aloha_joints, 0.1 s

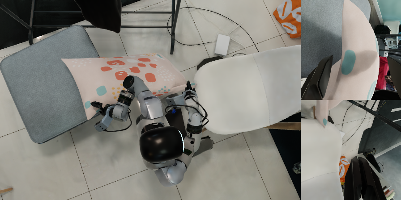R joints -66 22 42 17 -60 -24 84, 189 217 727, 16 56 -82, -19 83 53, 0. L joints 13 48 -132 -30 63 78 -75, -268 230 628, -74 45 -50, -28 46 84, 77. Camera -34 14 1878, 3 16 -99, 98 -21 0
[0.233, 0.833, -2.300, -0.515, 1.093, 1.367, -1.308, 0.99, -1.153, 0.390, 0.732, 0.289, -1.053, -0.418, 1.473, 0.00]

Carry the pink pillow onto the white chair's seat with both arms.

[0.232, 0.836, -2.299, -0.509, 1.095, 1.363, -1.309, 1.00, -1.153, 0.390, 0.732, 0.289, -1.053, -0.418, 1.473, 0.00]
